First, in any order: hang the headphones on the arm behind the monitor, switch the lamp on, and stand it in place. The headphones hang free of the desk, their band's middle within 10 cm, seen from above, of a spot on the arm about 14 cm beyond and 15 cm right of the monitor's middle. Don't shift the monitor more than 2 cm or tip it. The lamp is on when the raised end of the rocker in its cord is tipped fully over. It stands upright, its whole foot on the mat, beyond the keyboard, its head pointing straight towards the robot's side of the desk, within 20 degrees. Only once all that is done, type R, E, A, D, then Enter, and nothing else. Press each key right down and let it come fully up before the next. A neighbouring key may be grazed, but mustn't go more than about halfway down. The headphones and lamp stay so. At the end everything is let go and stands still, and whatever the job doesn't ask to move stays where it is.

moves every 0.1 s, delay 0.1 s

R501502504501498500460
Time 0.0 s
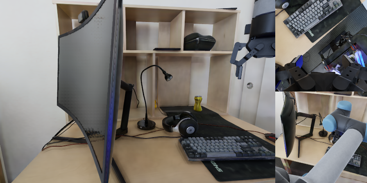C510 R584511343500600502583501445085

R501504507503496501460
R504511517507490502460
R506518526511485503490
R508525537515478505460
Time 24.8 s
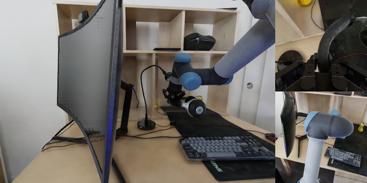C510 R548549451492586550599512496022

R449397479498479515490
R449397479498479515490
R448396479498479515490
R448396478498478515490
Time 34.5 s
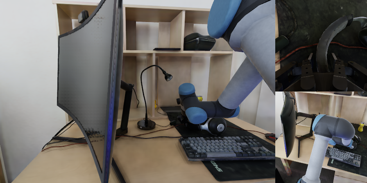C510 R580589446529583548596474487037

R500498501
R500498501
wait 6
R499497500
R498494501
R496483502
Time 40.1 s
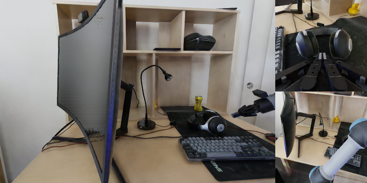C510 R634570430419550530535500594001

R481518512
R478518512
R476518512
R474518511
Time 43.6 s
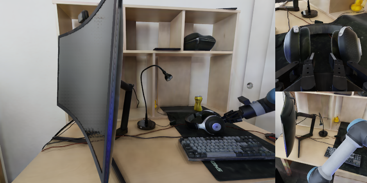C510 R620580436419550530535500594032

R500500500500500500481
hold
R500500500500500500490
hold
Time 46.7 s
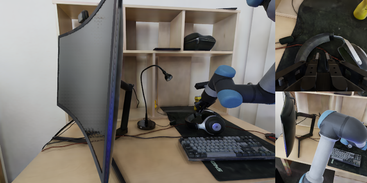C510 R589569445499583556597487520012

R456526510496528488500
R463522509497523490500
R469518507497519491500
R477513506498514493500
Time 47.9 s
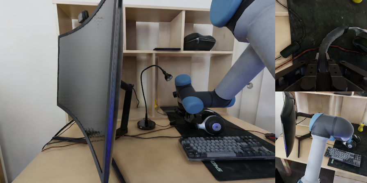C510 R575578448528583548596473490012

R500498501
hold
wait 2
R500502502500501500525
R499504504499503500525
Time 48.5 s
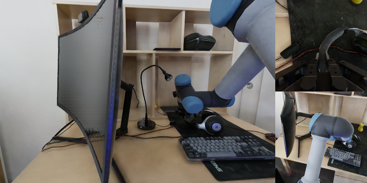C510 R575578448528583548596473490012

R500510504499503500525
R501516503499504500525
R503522501499503500516
R505525499
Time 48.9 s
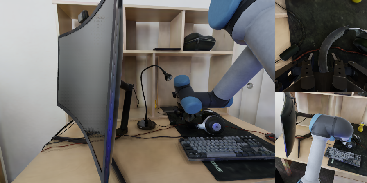C510 R575581449530583547595473488037

R505525498
R506525498
R506521498
R506517497
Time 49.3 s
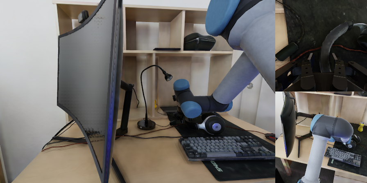C510 R576586449530583547595473487038

R505512497
R504509497
R503506498
R502505498
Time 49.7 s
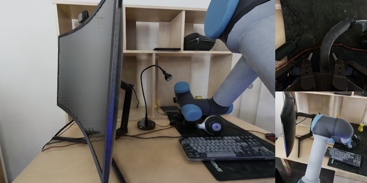C510 R576588449530583547595473487038

R502504498
R502504498
R502503498
R501502498
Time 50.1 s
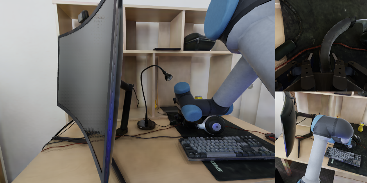C510 R576588449530583546595473487038

hold
hold
hold
hold
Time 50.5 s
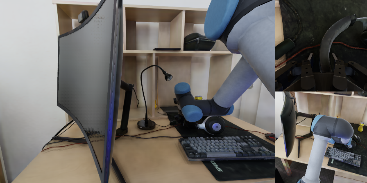C510 R577589448530584546595473487038

hold
R500499501501500500463
R500499501501500500463
R500499501501500500463
hold
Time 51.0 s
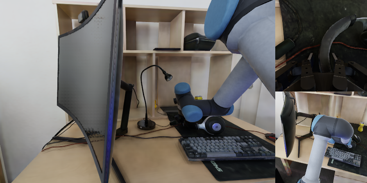C510 R577589449530583547595473487028

R500500500500500500472
R500500499500500500479
R500500499499500500479
R500500499499500500479
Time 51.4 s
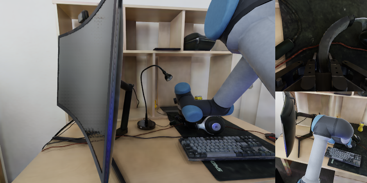C510 R577589449530583547595473487021

R500497499
R500494500
R499485500
R499477500500499501490
R490459501498497504490
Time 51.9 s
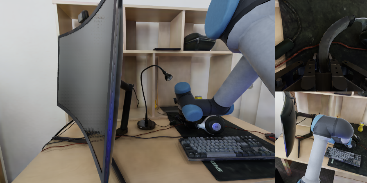C510 R577588448530584546595473487021

R480444502497496507490
R465430502494493511490
R453418502492490515490
R443411498492488517490
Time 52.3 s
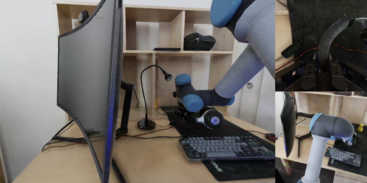C510 R571576448522587543597479492021

R437406494493486519490
R434404489495485520490
R433403486496485520490
R433403484497484520490
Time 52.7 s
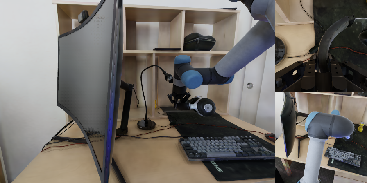C510 R554552446501592538600497506021

R433403483497484520490
R433402483498484520490
R432402482498484520490
R432402482498485521490
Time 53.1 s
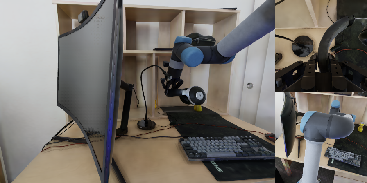C510 R540534443483592535598512517021

R432402481498485521490
R433402481498485521490
R433402481498484521490
R433401481498484520490
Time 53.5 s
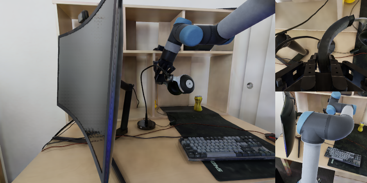C510 R524512439463588529591529528021

R433401480498484520490
R433401480497484520490
R433403480497484520490
R433404480497484521490
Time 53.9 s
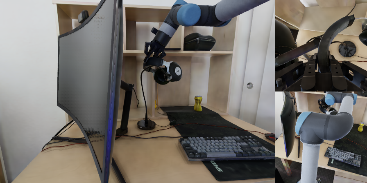C510 R508489434445581520580545539021

R433405480497484521490
R428411478496484522490
R424417476495483523490
R415441472491482525490
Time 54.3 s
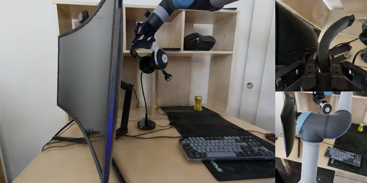C510 R489465429427568508563561548021

R407462468488482527490
R418491472486482528490
R431513478485482529490
R461531490486484526490
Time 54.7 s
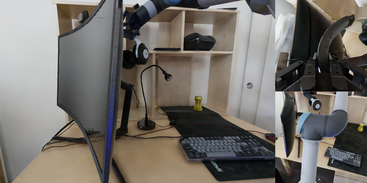C510 R471460423415552491543577548021

R487542501488486523490
R505543507490489519490
R515541511492492515490
R516532511494495511490
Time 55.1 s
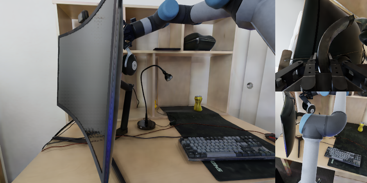C510 R468470423409535477522587544021

R514523510496497508490
R510514507498498505490
R506507505499499503490
R503503503
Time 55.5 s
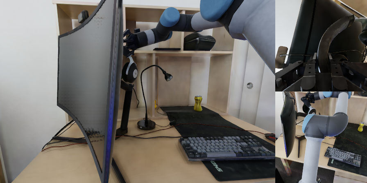C510 R471476425408528473515590541021

R502500502
hold
R501498501
R501498501
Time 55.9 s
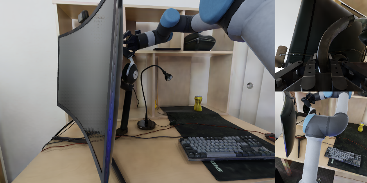C510 R472476425408527473515590541021

hold
hold
hold
hold
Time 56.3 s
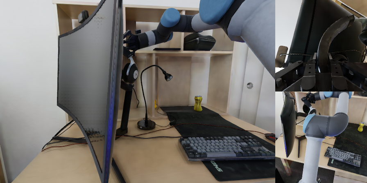C510 R472476425408527473515590541021

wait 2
R499502500
R499504499
R498509498499499501490
R497513497498499501490
R494515492497499501490
R491516488497499501490
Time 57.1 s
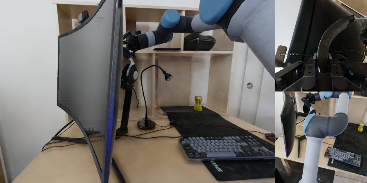C510 R472478425408527472514590541021

R487515484
R485511480
R484509477
R483507476
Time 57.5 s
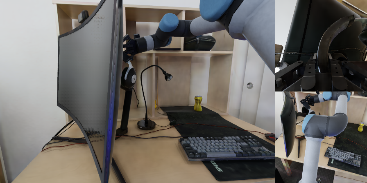C510 R469482422408526471513591539021

R483506475
R483505475
R483507475
R484509477
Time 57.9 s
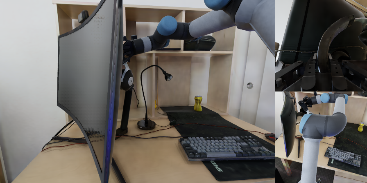C510 R465484416408525471513591539021

R488514482
R492518487
R497520494
R500522498
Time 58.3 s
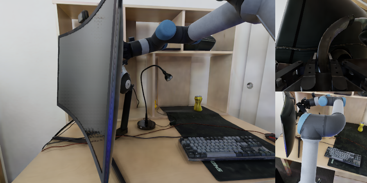C510 R463489414408525471513591539021

R503522502
R505523505
R506523507
R507523508
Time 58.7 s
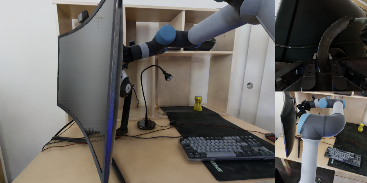C510 R464494415408525471513591539021

R506519506
R505516505
R503511503
R502508501
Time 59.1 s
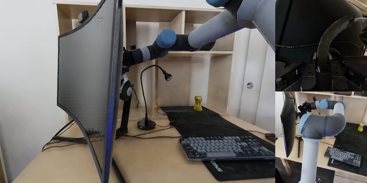C510 R465497416408525471513591539021

R501506500
R501504500
R501504499
R501504499
R500503499
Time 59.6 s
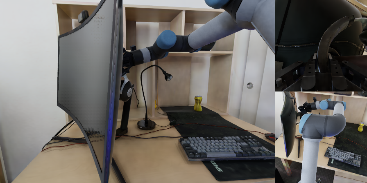C510 R465498417408525471513591539021

R500502499
hold
hold
hold
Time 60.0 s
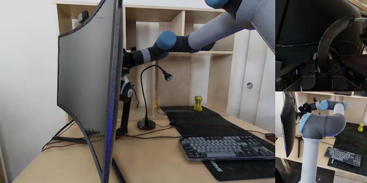C510 R465498416408525471513591539021

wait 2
R500499500500500500538
R500499500500500500538
R500499500500500500538
R500499500500500500538
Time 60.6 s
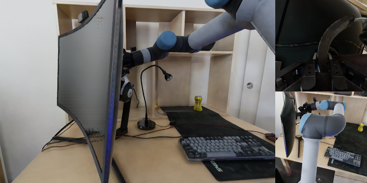C510 R465498416408525471513591539025

R500499500500500500533
R500499500500500500517
hold
hold
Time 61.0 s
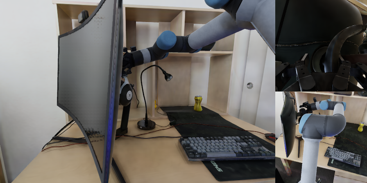C510 R465498416408525471513591539058

hold
hold
hold
hold
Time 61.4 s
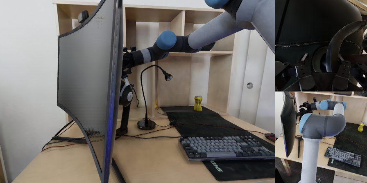C510 R465498416408525471513591539058

hold
hold
R501501500500501497500
R502502501501502493500
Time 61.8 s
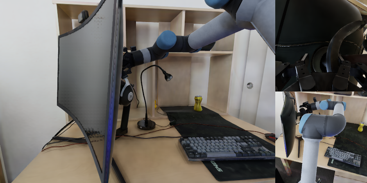C510 R465498416408526471513591539058

R504504501501505487500
R505504500501507481500
R506505500501509477500
R507505499501510475500
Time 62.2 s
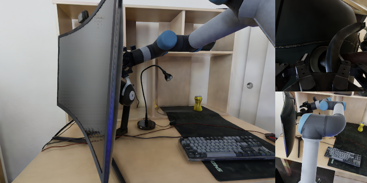C510 R466499417410536475525589538058

R508507500502509474500
R509508500504508473500
R509510500507504474500
R510511501510500474500
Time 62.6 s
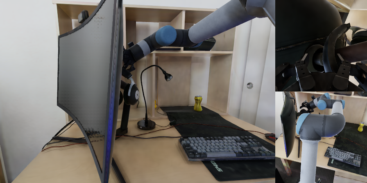C510 R468502417421558482549579538058

R510511501512497474500
R510511501512495474500
R509510501512494476500
R508510502510494477500
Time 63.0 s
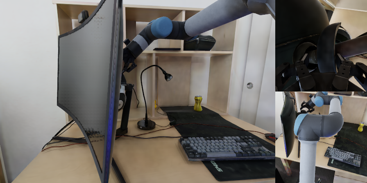C510 R470504417434573486562564545058

R506509501508495482500
R505508501506496485500
R503506500504497490500
R501505500502498494500
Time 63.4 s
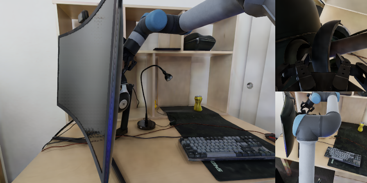C510 R472506418446584489569551552058

R500504500501499497500
R500504500
R500504500
R499504500
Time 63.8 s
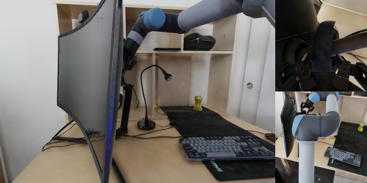C510 R472506418448585490569549553058

R499503500
R499502500
hold
hold
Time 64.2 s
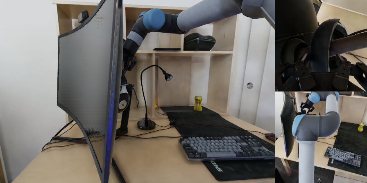C510 R472507418448585489569549553058

hold
hold
hold
hold
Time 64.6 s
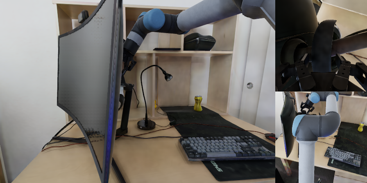C510 R472507418448585489569549553058

hold
hold
hold
hold
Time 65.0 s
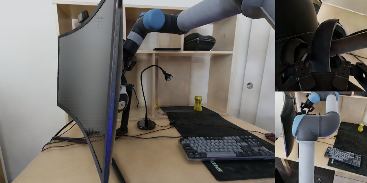C510 R472507418448585489569549553058

hold
hold
hold
hold
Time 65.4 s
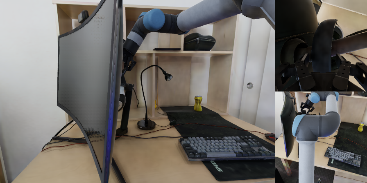C510 R472507418448585489569549553058

hold
hold
hold
hold
